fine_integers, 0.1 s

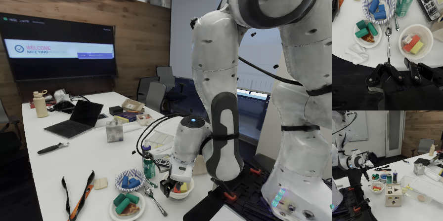R 319 219 117, 23 0 -97, -6 -100 -1, 54. Camera -39 578 640, 71 -62 -33, -65 -76 2
31900,21936,11695,-31151,894,-3691,5427

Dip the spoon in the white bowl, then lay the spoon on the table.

32412,24204,7287,-31250,1191,-3588,3731
